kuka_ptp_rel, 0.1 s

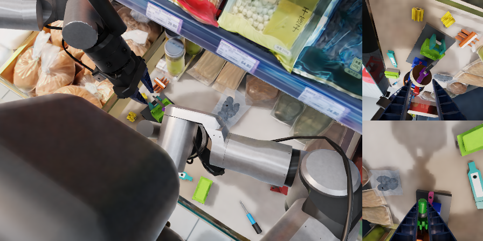R joints -80 -36 87 -117 -51 86 118, 319 -31 105, 32 -5 -94, -92 20 -33, 14. L joints -59 76 -63 -113 100 55 -61, 335 139 165, 0 -44 -90, 95 27 -13, 38. Camera 112 -112 886, 28 18 -94, 54 -84 0

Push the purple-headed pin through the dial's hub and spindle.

R: PTP_REL {A1 0.12, A2 -1.11, A3 -1.76, A4 2.89, A5 -5.09, A6 -2.11, A7 -4.82}
R: GRIP(0.0)
L: PTP_REL {A1 -2.56, A2 -1.47, A3 -1.57, A4 0.52, A5 -3.12, A6 2.56, A7 -10.87}
L: GRIP(38.0)
